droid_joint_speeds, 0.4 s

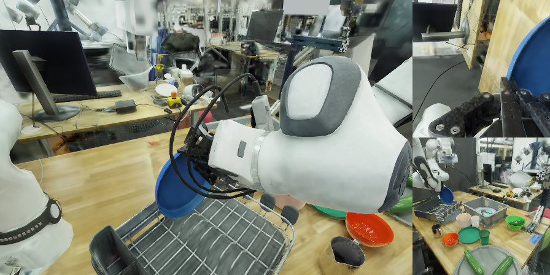R joints 9 30 41 -117 -144 141 44, 516 526 282, 80 45 -39, -32 -23 -92, 3. Camera 161 584 546, 81 -25 -54, -28 -96 2

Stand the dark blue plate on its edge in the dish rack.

[0.02, 0.04, -0.01, 0.02, -0.04, -0.01, -0.01, 1.00]
